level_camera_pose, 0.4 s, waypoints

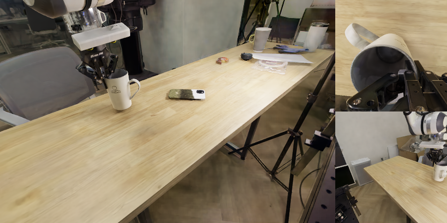R -216 236 499, 4 100 6, -73 7 -68, 6. Camera 351, -3 58 81, 100 5 0
R446559375504600506427507432006

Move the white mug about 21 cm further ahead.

R446562375505600505427507432000
